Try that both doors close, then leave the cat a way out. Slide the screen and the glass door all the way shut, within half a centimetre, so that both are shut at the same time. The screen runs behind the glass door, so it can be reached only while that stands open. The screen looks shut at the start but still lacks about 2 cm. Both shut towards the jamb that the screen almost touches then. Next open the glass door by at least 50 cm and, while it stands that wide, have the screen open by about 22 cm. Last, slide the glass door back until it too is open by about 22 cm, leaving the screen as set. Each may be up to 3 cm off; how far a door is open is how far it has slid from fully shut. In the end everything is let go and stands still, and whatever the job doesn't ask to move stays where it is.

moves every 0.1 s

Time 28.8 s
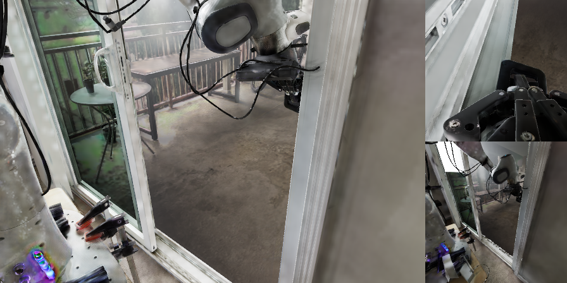C528 R556564431543585531423517561000e431463371

R494496498498503496500
R485490490498503496500
R476484482499503497500
R453479480
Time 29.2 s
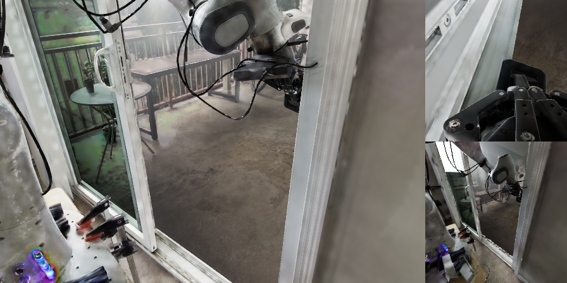C528 R556563430546584528424521562000e431463370

R432475480501501501500
R412480498502499503514
R400487515502498505508
R393494528501498506510
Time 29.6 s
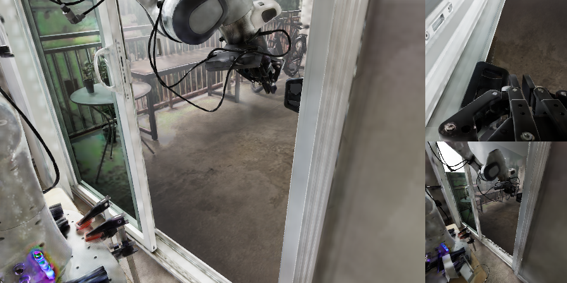C528 R536557432545584530423519561011e417458359

R394498532500498506500
R398500530500499505509
R403500526499499505506
R406500524498500504509
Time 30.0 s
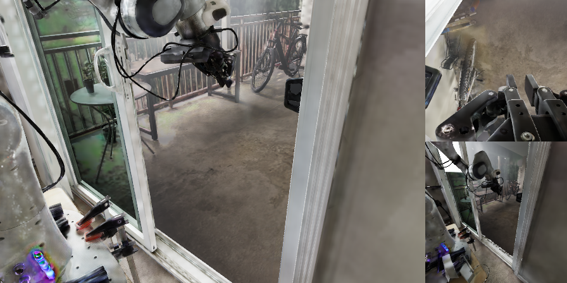C528 R511556445539586533420514559019e406457353

R407500524498500504505
R408500524498500504509
R410500523498500503506
R412500523498500503509
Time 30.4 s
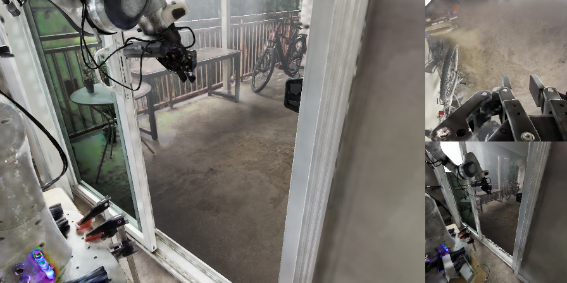C528 R480556459533588535417509556030e397458348

R414501524498500503505
R415501524498501504509
R416502525498501504505
R417501527498501504509
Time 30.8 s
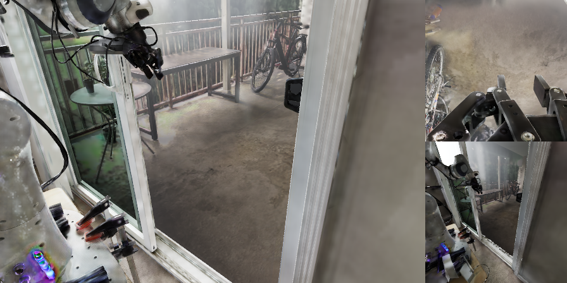C528 R453556471528589536415506553040e392459346

R419500529498501504505
R421499533498501504510
R422501536498501505506
R424504541498502505509
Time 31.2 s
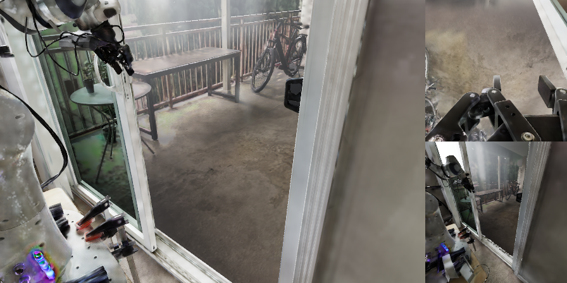C528 R427555482524590538414502550051e390459349

R425506545498502505505
R428508549497501504500
R432508553497501501500
R438509557497501500500
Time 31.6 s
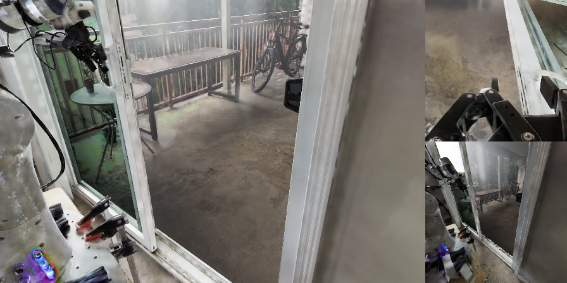C528 R401556495520590538412499548055e394459360

R441509562497502500500
R448509560497502500500
R454508559498502501500
R467507549498503501500
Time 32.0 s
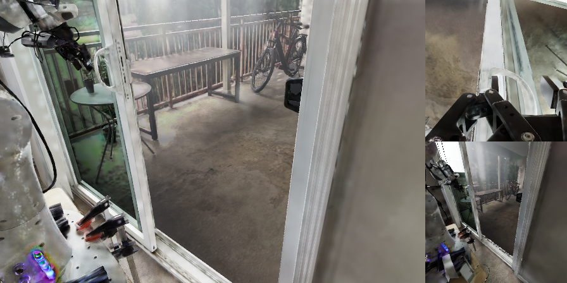C528 R383557510519591538411500546055e403461378

R476507539498503501500
R488505524499503500500
R496502514499503499500
R503499506500503497500
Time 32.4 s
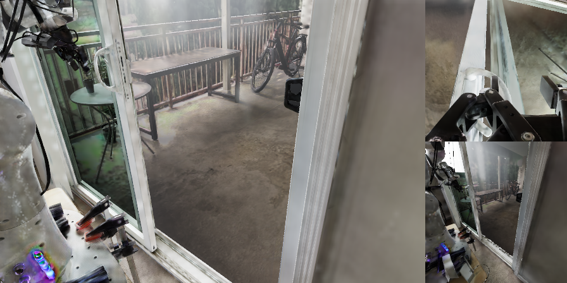C528 R377560518516592536411497546055e410465389

R506496502500503496500
R506496500501503496500
R506496499501503496500
R505497499501503497500
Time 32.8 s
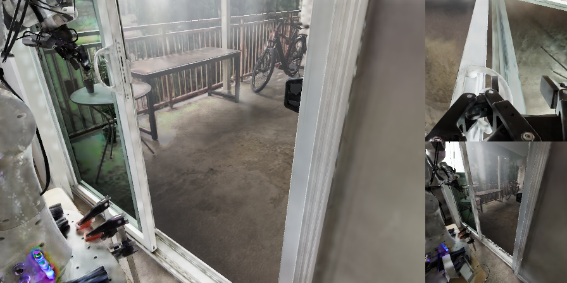C528 R377559519518592536412499547055e410466390

R504498498
R502499499
R502499499
hold
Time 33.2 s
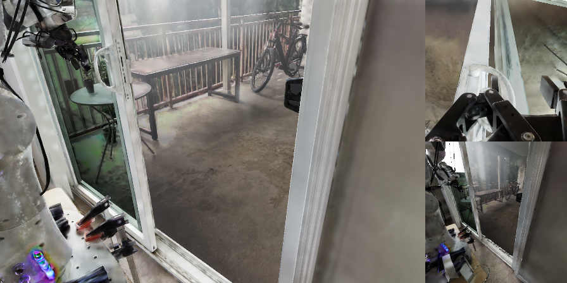C528 R378559518520591536413499549055e410466390

hold
R505505504
R510511509
R516520516499500499500
R520528522
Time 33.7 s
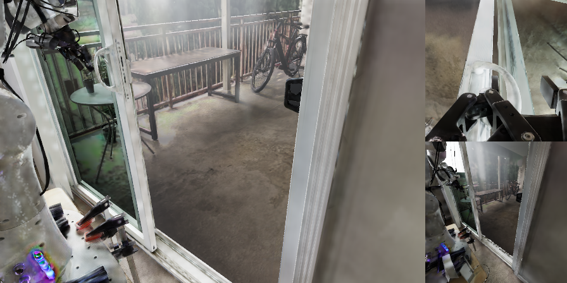C528 R382561520522591536413501549055e411467392

R517530524
R513529524
R507523522499499503493
R503518521500499503493
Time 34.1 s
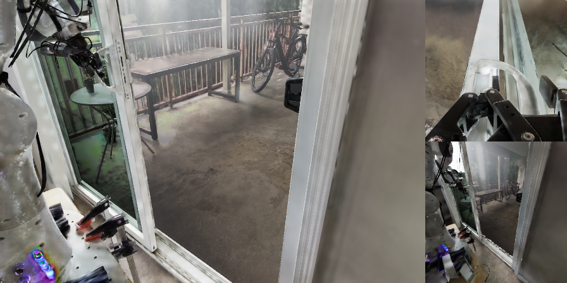C528 R388568525522591534413502550050e415470398

R499512516501498502495
R497508512
R495505508
R495503506
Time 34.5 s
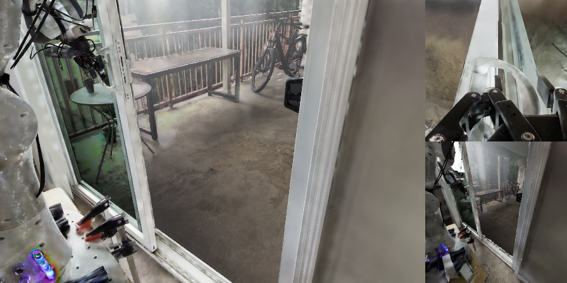C528 R388569527522591535413502549048e416472400

R496503506
R496504505
R497504505
R498503503
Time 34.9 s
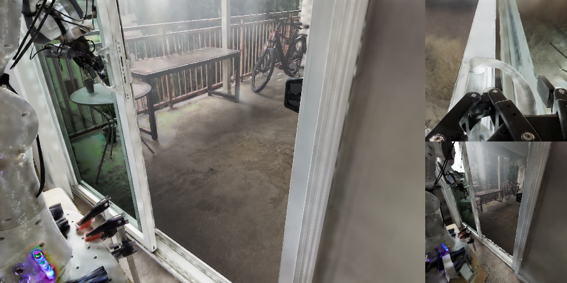C528 R387570528521591535413501549048e416472401

R499502502
hold
hold
hold
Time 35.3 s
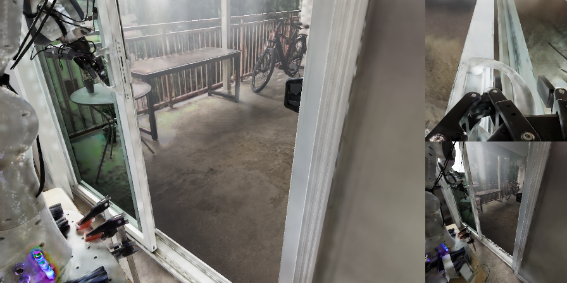C528 R387570529520591536413500549048e416473401

R500499500500500500460
R500499500499500500460
R500500500499500500460
R500500499499500500465
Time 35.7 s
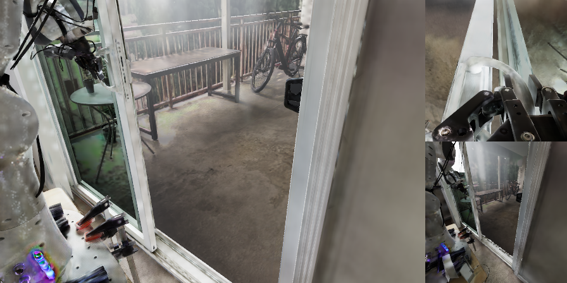C528 R387570529520591536412500548026e416473401

R501501498499500500474
R501501498499501500474
R501501498499501500474
R501501498
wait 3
R505501495
R510501492499502500490
R514501489498502499490
R518501485498503498490
R522501482497503498490
R526501478497503497490
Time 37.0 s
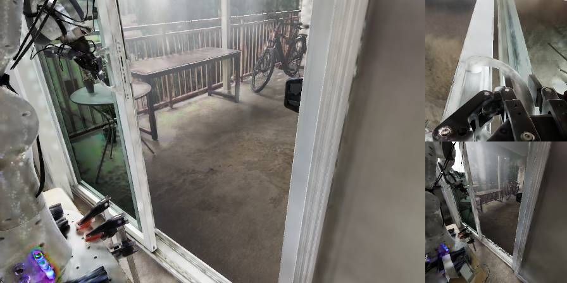C528 R387570529520591536412501548026e416473401

R529501476496504497490
R532501473496504496490
R534501471496505496490
R537501468496505495490
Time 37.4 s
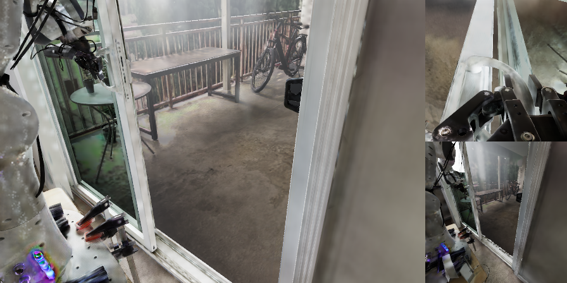C528 R387570529520591536412501547026e416473401

R540501466496505495490
R543501463496506495490
R547501460496506495490
R551501457496506495490
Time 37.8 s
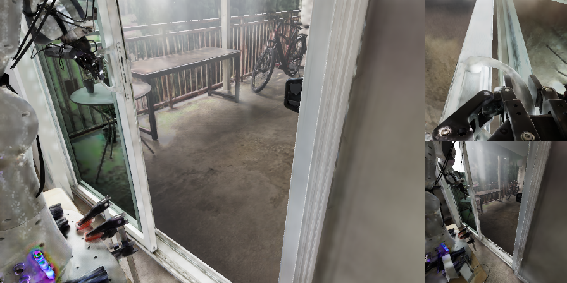C528 R387570528519592535411500546026e416472400

R555501453496507495490
R558500450496508494490
R562500447496508494490
R564500445496509493490
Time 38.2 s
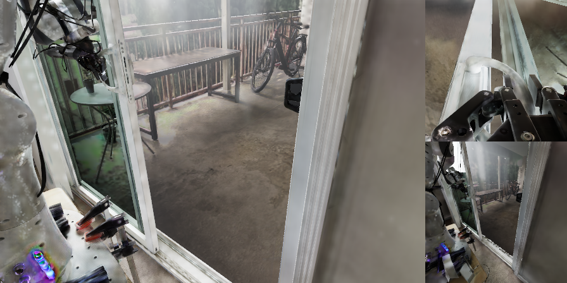C528 R391570526517592535411499545027e416470397

R567500443496509493490
R569500441497509493490
R572500439497510493490
R574500437497510493490
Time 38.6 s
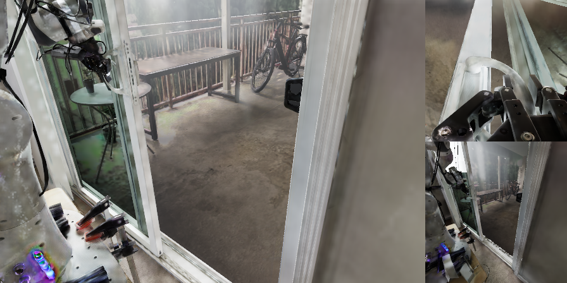C528 R398570519517592535411499545027e415466391

R576500435497510493490
R578500434497511493490
R580500432497511492490
R582500430497511492490
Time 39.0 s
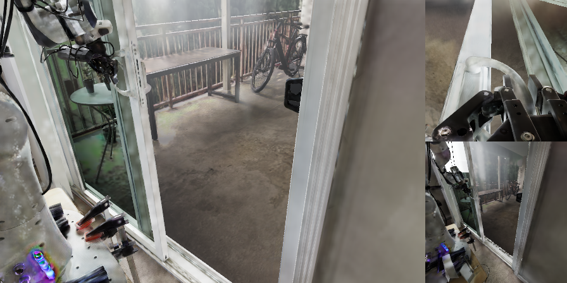C528 R407570512517592535411499545027e412463383

R583500429497512492490
R584499428497512492490
R585499427497512493490
R585499427497511493490
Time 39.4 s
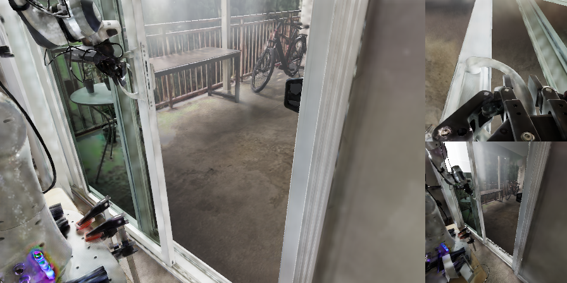C528 R417570503517592535411499546027e407460375

R586499427497511493490
R586499427497512493490
R585499427497511493490
R584499428497511493490
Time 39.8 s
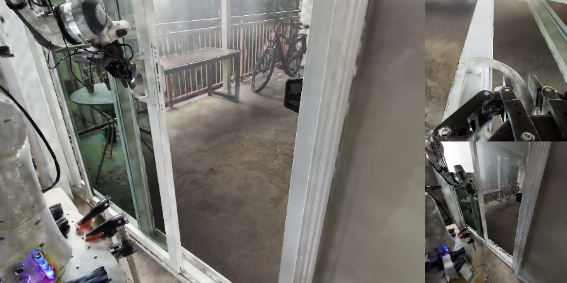C528 R429570493520592534413501549026e403459369

R583499429497510494490
R582499430498509494490
R500500500500500500490
R500500500500500500490
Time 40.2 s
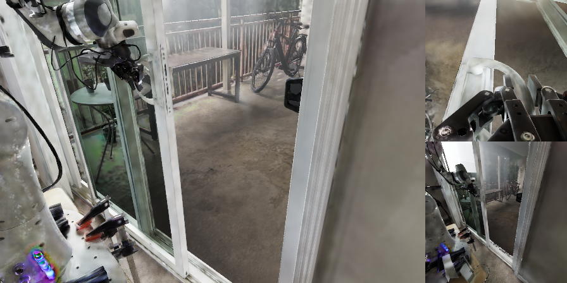C528 R435570488521592532414502550025e401458365

R496499503
R496499503
R500499500502502500490
R505499497504505499490
R509499494503505499490
R513499490503505498490
R517499487502506497490
R521499483502506497490
R524499481501506496490
R527499478501507496490
R529499476501507496490
R532499474500507495490
R535500471500507495490
R538500468500507495490
R542500465500507495490
R546500461500507495490
R551500457500508495490
R556500452500508495490
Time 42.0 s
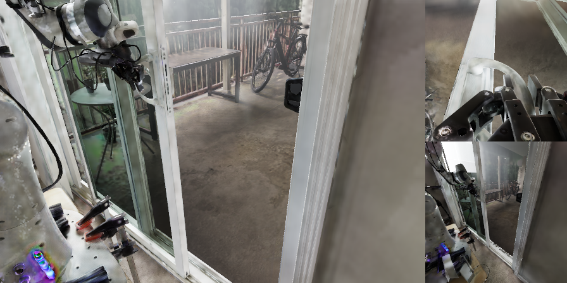C528 R436570487521592532414502551026e401458365

R561500448500508495490
R566500444499508495490
R570500440499508495490
R573500438498508495490
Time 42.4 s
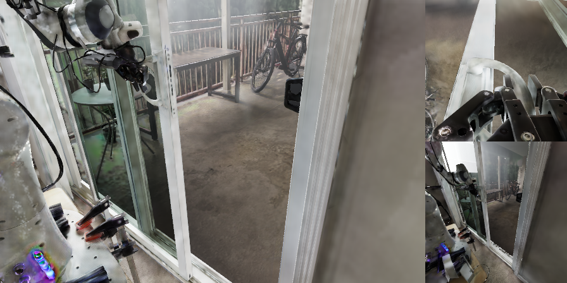C528 R441570483521592533414502551026e400458362

R575500435498508495490
R577500434498508495490
R578500433499508496490
R579500432499508496490
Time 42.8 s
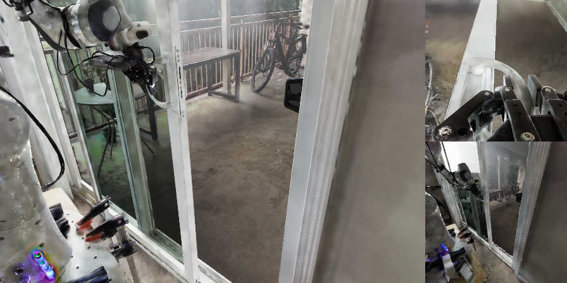C528 R450570476522592532414503552025e400458358

R580500431499509496490
R580500431499509496490
R579500432500509497490
R578500433500508497490
